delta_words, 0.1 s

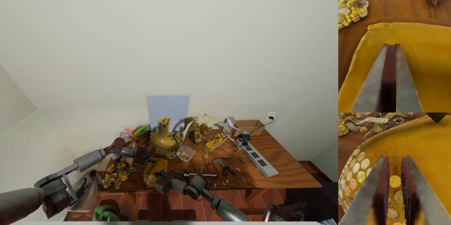R -83 810 365, -67 52 53, 70 23 67, 9. L -113 824 468, 83 56 2, 2 0 -100, 0. Base. Camera 876, 0 61 80, 100 0 0

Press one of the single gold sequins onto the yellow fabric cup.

R down 1 open 15 B500500500
